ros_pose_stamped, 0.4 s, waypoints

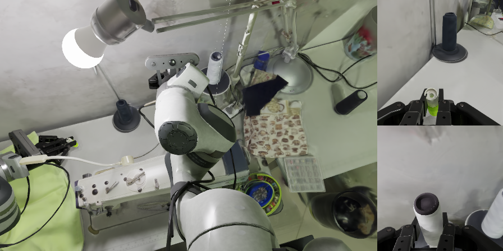R 641 -90 238, 81 -14 -57, -17 -98 0, 34. L 600 322 4, 42 -74 -53, -87 -50 1, 18. Camera 226 -30 831, 37 -9 -93, -25 -97 0
right_pose: {position: {x: 0.6411, y: -0.0904, z: 0.2378}, orientation: {x: 0.883, y: -0.078, z: 0.462, w: 0.038}}
right_gripper: {position: 0.0344}
left_pose: {position: {x: 0.5997, y: 0.3221, z: 0.0037}, orientation: {x: 0.759, y: -0.437, z: 0.417, w: 0.245}}
left_gripper: {position: 0.0180}

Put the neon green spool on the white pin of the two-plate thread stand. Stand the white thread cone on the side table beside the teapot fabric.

right_pose: {position: {x: 0.6411, y: -0.0911, z: 0.2722}, orientation: {x: 0.883, y: -0.078, z: 0.462, w: 0.041}}
right_gripper: {position: 0.0000}
left_pose: {position: {x: 0.6010, y: 0.3221, z: 0.0031}, orientation: {x: 0.757, y: -0.438, z: 0.419, w: 0.244}}
left_gripper: {position: 0.0004}
